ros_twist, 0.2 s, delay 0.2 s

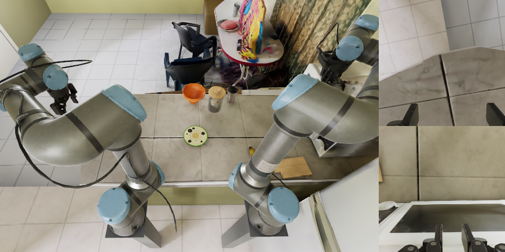R 524 -606 304, 0 1 -100, 100 4 0, 26. L 430 581 242, 0 0 -100, 99 -17 0, 79. Camera -191 47 997, 57 -2 -82, -1 -100 1

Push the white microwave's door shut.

right_twist: {linear: {x: 0.000, y: 0.011, z: 0.027}, angular: {x: 0.00, y: 0.00, z: 0.00}}
right_gripper: {position: 0.026}
left_twist: {linear: {x: 0.000, y: 0.000, z: 0.000}, angular: {x: 0.00, y: 0.00, z: 0.00}}
left_gripper: {position: 0.080}
